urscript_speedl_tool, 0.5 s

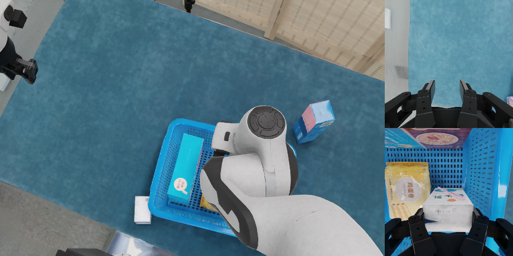R 129 988 220, -2 100 0, 24 1 97, 60. L -394 799 380, 1 100 0, 97 -1 -24, 40. Camera 1090, 0 95 30, 100 0 0

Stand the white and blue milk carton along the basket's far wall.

speedl(in_tool([0.000, 0.001, -0.018, 0.00, -0.01, 0.01]), a=5) # right
rq_move(36) # right
speedl(in_tool([-0.002, 0.001, 0.001, 0.00, 0.00, 0.00]), a=5) # left
rq_move(136) # left
